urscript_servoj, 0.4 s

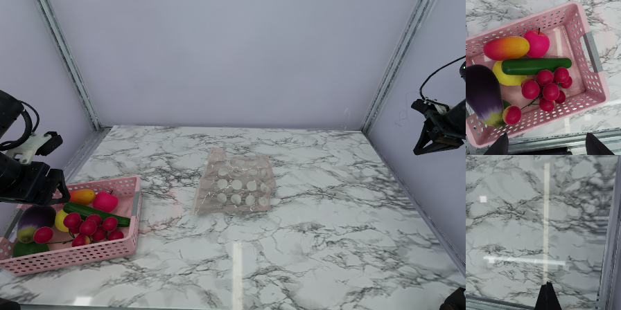R joints -14 97 101 -84 -14 -12, 334 -443 238, 23 20 -95, 0 -98 -20, 0. L joints -11 59 65 -76 0 -6, 202 360 214, 34 -6 -94, -10 -99 3, 69. Camera -89 2 574, 76 -1 -65, 0 -100 2
servoj([-0.2410, 1.6938, 1.7644, -1.4641, -0.2520, -0.2033]) # right
rq_move(255) # right
servoj([-0.1923, 1.0297, 1.1374, -1.3260, -0.0001, -0.0980]) # left
rq_move(67) # left

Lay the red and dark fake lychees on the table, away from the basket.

servoj([-0.1662, 1.0135, 1.1765, -1.4143, -0.0509, -0.1649]) # left
rq_move(66) # left
